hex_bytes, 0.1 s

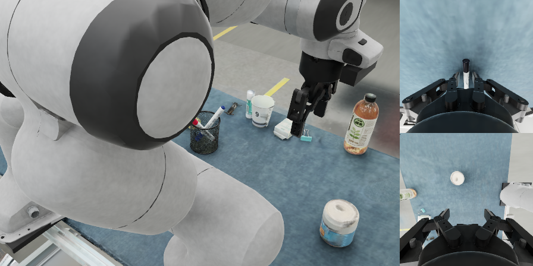R 214 465 634, -2 100 -2, -65 -3 -76, 85. L -210 745 951, -28 90 -34, 78 1 -62, 33. Camera 766, 0 61 79, 100 0 0

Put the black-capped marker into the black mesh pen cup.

8008008008008008000008017F87FF800800800FFF
